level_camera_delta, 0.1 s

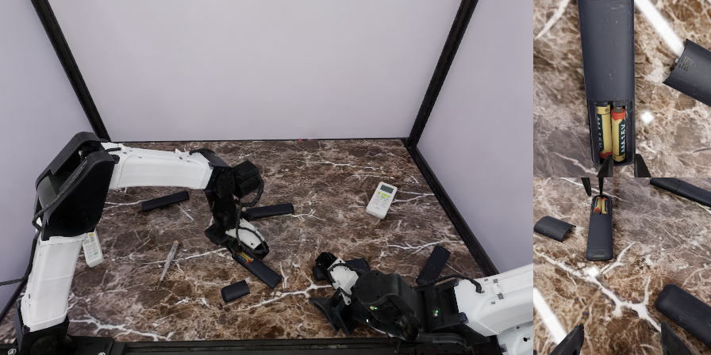R 116 608 299, -60 58 56, 68 0 73, 57. L -80 632 418, 15 97 -17, -65 -3 -76, 17. Camera 663, 0 68 74, 100 1 0

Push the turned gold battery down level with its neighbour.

R500500500500500500501 L510485495509499506499
